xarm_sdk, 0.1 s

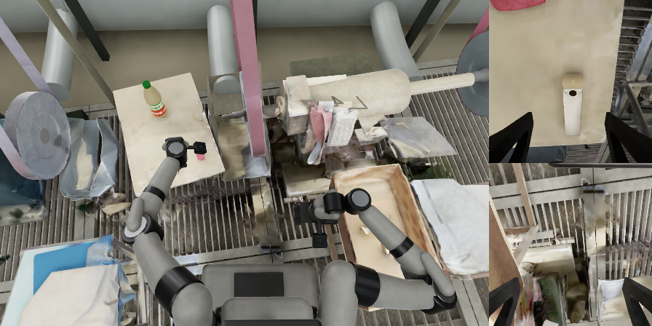R 305 -174 154, 1 2 -100, 0 100 2, 89. L 547 309 92, -2 17 -99, -98 -18 -1, 62. Camera 59 33 1263, 38 1 -93, -1 -100 -2
right.set_servo_cartesian([304.9, -173.8, 154.1, 178.8, 0.6, -179.7])
right.set_gripper_position(840)
left.set_servo_cartesian([546.8, 309.3, 92.2, -179.5, 9.8, -79.4])
left.set_gripper_position(589)

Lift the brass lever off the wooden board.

left.set_servo_cartesian([544.8, 313.2, 86.4, -179.7, 10.0, -79.2])
left.set_gripper_position(590)
